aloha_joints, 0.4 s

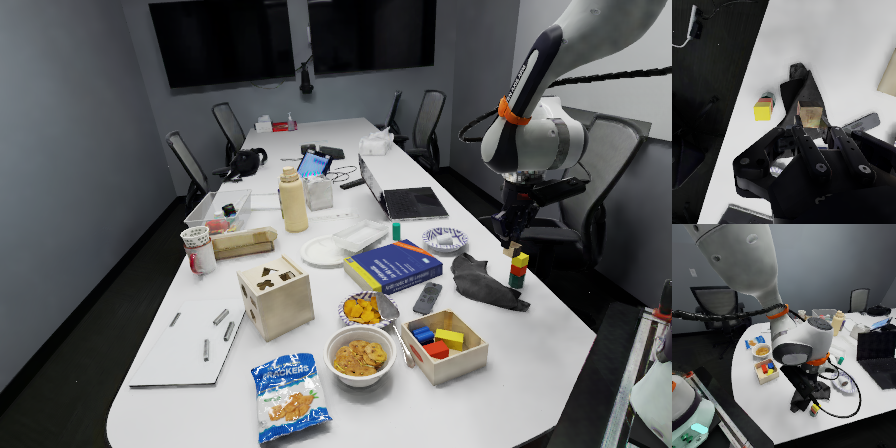R joints -30 11 -8 -147 10 161 -29, 357 -288 168, 4 -1 -100, 33 94 1, 29. Camera 91 546 618, 66 -62 -42, -71 -70 -9
[-0.520, 0.186, -0.143, -2.572, 0.173, 2.808, -0.507, 0.33]

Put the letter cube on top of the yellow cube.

[-0.554, 0.316, -0.195, -2.399, 0.181, 2.723, -0.648, 0.01]
